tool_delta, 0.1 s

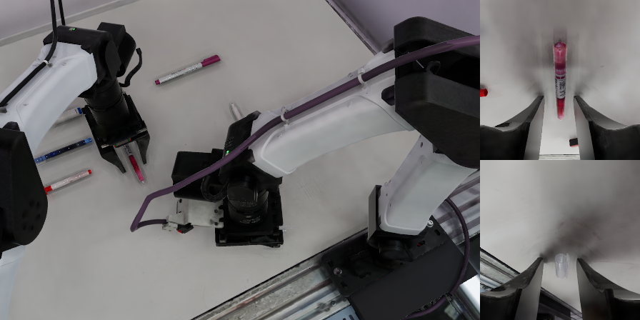R 47 705 276, 3 100 0, -4 0 100, 38. L -201 705 415, 0 100 -1, 89 1 46, 33. Camera 718, 0 86 50, 100 0 0

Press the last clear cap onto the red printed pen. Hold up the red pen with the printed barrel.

R503500502500502499501 L500501501500500500499
